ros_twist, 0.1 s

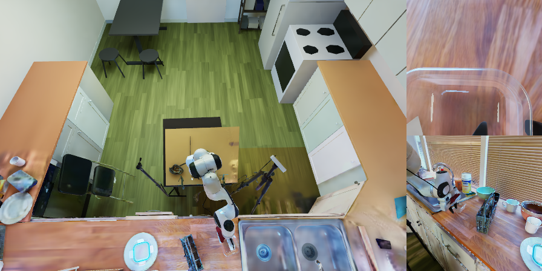R 578 163 25, 21 6 -98, -94 -24 -22, 39. Camera 576 -22 1701, -48 3 -88, 7 100 0

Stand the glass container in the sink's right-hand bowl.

twist: {linear: {x: 0.000, y: 0.000, z: 0.000}, angular: {x: 0.00, y: 0.00, z: 0.00}}
gripper: {position: 0.035}
